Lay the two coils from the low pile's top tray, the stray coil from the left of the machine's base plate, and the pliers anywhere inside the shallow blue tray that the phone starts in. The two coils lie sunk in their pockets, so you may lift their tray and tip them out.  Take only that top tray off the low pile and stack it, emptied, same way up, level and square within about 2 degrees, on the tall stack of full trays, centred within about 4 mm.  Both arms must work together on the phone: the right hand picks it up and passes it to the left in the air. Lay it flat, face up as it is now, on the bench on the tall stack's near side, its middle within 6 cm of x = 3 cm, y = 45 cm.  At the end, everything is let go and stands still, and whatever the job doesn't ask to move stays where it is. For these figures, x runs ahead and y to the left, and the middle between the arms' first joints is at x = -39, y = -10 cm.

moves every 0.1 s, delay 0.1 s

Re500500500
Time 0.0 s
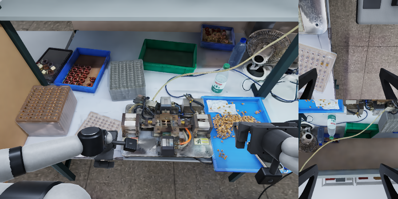C551 R567604318500562578400498501089e604617224 L460670321500600499499499400089e406581270

R501495502501500503500e500501501 L500502498
R501492504501501507500e501502503 L500502497
R501490506501501510500e501503504
R502484507502500513500e501503505
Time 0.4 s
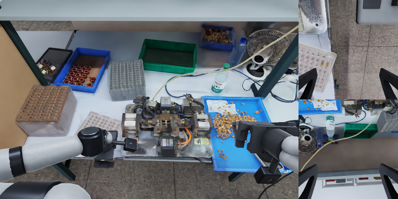C551 R567604319497563578400494501089e605617224 L460670321500600499499499400089e406581270

R503481509503500516500e501504506
R503478510503501519500e501505507
R504475511503501522500e501506509
R507471513503500524500e502506510
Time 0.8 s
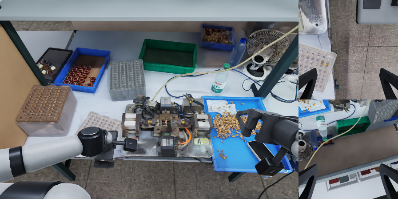C551 R568598322484559579404472501089e605619227 L460670321500600499499499400089e406581270

R510468514504500526500e502506512
R512466516504501528500e501507513
R516464517504501530500e501508514
R520462518504500532500e501507516
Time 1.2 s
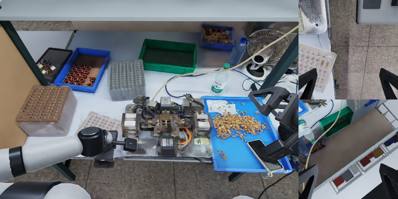C551 R571588328464548580421438501089e606621231 L460670321500600499499499400089e406581270

R524461519504500534500e501507517
R529463521504500535500e501507519
R533465523503500535500e500507521
R537468526502500536500e500507523
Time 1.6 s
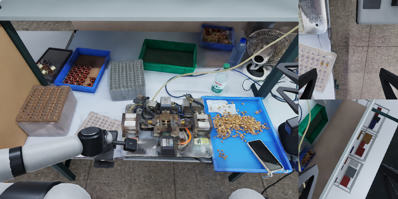C551 R581575337446524581459409499089e606624238 L461670321500600499499499400089e406581270

R538470528502500537500e499506524
R540476532500500538500e499505525
R540483536498500538500e498504526
R539490540497499538500e497502528
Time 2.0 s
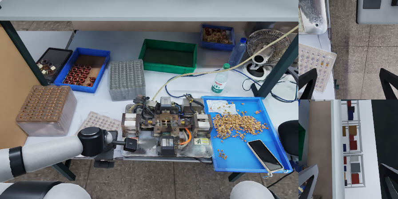C551 R595567350441495581511401501089e606627248 L461670321500600499499499400089e406581270

R534498544496499537500e497501529
R529506549493499536500e496499530
R521513553491498534500e495497532
R513519557489497533500e494495533
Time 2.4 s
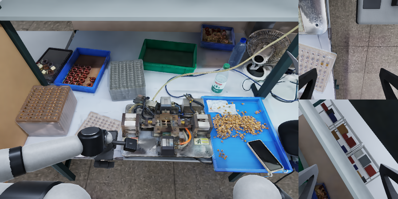C551 R607571370448474581559420513089e605627259 L461670321500600499499499400089e406581270

R502525558487496531500e493493533
R490530558485496528500e492491532
R479535557483496525500e491489531
R468539554481496521500e490487530
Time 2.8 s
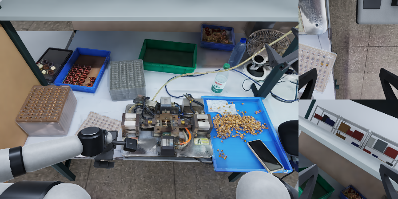C551 R605585394454472584584456531089e602625271 L461670321500600499499499400089e406581270

R460542550479495518500e489485530
R452544544478495515500e488484529
R447545537478495512500e487482528
R442546529477495508500e486481526
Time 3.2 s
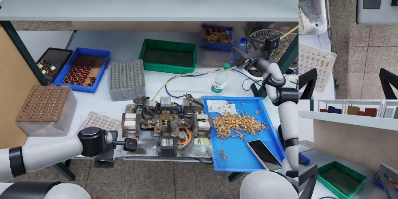C551 R586607413452489587588491547089e597619282 L461670321500600499499499400089e406581270

R443547521477495504500e486480524
R445545512478496501500e486479522
R449546505478496498500e486478520
R455545498479496495500e486478518
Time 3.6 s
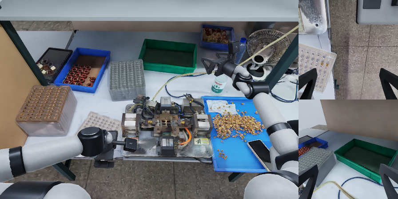C551 R562630420445516582583513554089e592612291 L461670321500600499499499400089e406581270

R464542493480498492500e486477516
R471539489481498490500e486478514
R479536486483498489500e486478513
R487533484484499488500e487479511
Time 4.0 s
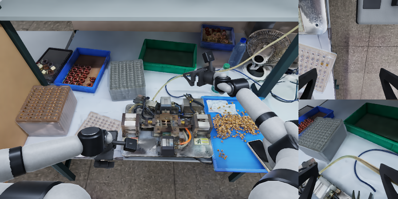C551 R546650415444545569582520553089e586604297 L461670321500600499499499400089e406581270

R495530483485500487500e488480509
R502524483488501486500e489481507
R507520484490501486500e490481506
R512516486491501486500e490483505
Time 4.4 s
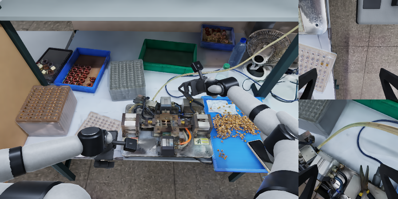C551 R543665406453568556585516551089e582597301 L461670321500600499499499400089e406581270

R516512488492501487500e490485505
R516508490493501488500e492486504
R516506491494502489500e493488503
R515503493496502491500e494490502
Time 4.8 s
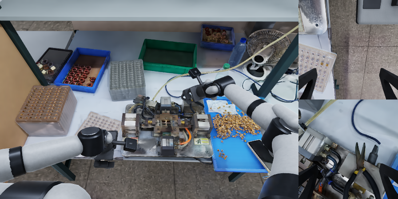C551 R548672400466582547587508549089e579592302 L461670321500600499499499400089e406581270

R513501495497501493500e495491501
R512499498498502494500e496493501
R508498500499502496500e498495501
R504498501e499497500
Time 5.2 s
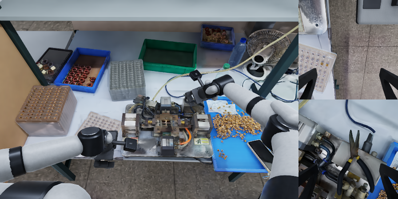C551 R552673397474586543588503548089e577590303 L461670321500600499499499400089e406581270

R504499501
R505498501
R505499501
R505499501
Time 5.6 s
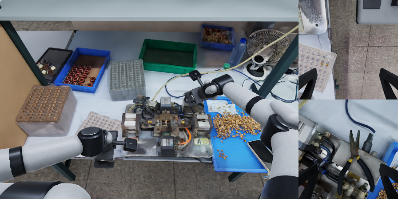C551 R552673397474586543588503548089e577589303 L461670321500600499499499400089e406581270

R504499501
R502499500
hold
hold
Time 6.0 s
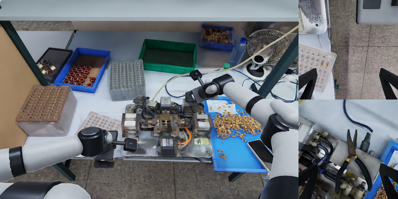C551 R553673397475587544588502547089e577589303 L461670321500600499499499400089e406581270

hold
R498504504500499500460 L496501502500501500460
R498508508500499500460 L493503503500502500460
R496516514500498500461 L486505506500503501460
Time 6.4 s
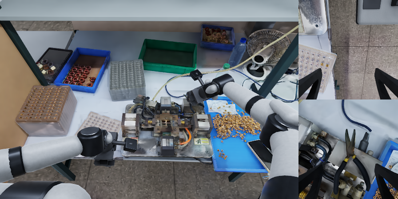C551 R554674398477587543588501547065e575590304 L461670321501600499498499400065e406581270

R492521518501498501481 L479507509501503502468
R490523511 L477507508500503502484e502489496
R489522505 L478507508500504502495e502489497
R492517503 L480504512501504502500
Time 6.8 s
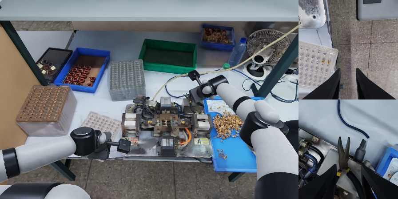C551 R553680404477587544588499548035e566594308 L453674322499600498493497400022e405579268

R496514502 L482502514502504501500
R496510500 L478504511501504502500
R496508500 L477506509501504502500
R497504500 L479506509501504502500
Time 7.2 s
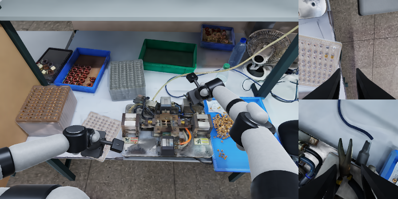C551 R552684405476587544588500548035e562597309 L447676326498600499486499401022e405577267

R498503499 L478506510501503502500
R498503499499499501466 L478507509500504502500
R499502499499499501466 L478507509500504502500
R498502499500499501480 L479507508500504502500
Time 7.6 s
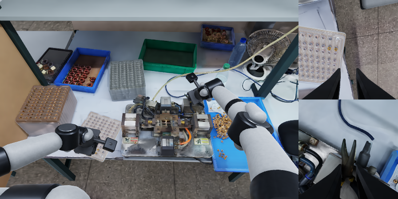C551 R552685405476587544588500548018e561597310 L440678330496600501480500402022e405577266

R498502499500500501486 L479507507500504502500
R500502499500500500486 L479507508500504502500
R500502499500500500486 L478507509500504502500
R500497499 L478507509500504501500
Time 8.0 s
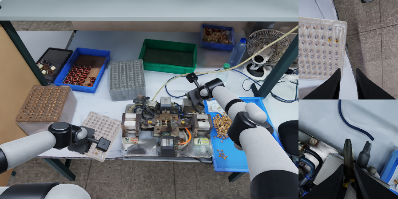C551 R552685405475586544588501548015e562597309 L432681333494600502474500403022e405578266

R501491498 L480507508501504501500
R502479498 L481508508501504502500
R505468498 L482509509500504501500
R506456501 L485508508
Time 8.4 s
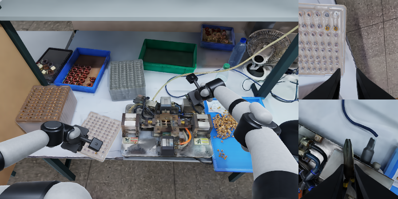C551 R551682403474587542587502549015e565595308 L424684336493600502469500405022e404579266

R506454500 L492507507501502501500
R505456498 L495506505
R505458497 L496506505
R504457496 L495506506
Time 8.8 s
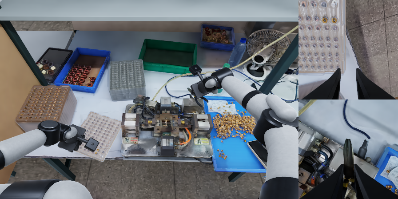C551 R552667401474587543587502548015e573586305 L420686338492600503467500406022e404581268

R504457496 L496507506500502500500
R503457496 L497508505
R504457496 L497508504
R503457496 L498508504
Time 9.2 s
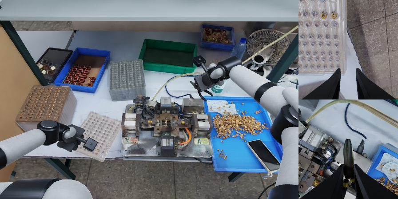C551 R553652399474587543587502548015e577578301 L418689339492600503466500406022e405583269

R503458496 L499508505
R502458495 L498508505
R501461495 L499507505
R501473497 L499505504
